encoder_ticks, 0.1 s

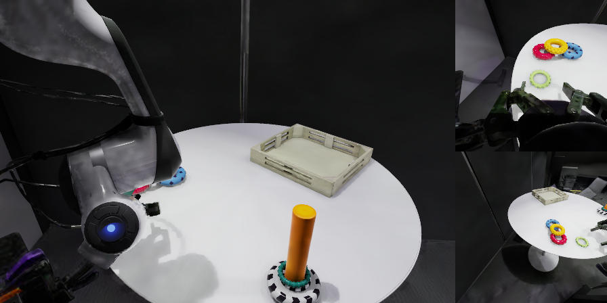R joints -5 23 -4 -151 101 124 9, 402 90 51, 35 74 -57, 91 -42 0, 84. Camera 187 -481 528, 61 63 -48, 72 -69 -1
1988,2311,2001,332,3197,3464,2154,84

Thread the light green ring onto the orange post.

1991,2316,2003,336,3202,3466,2154,84
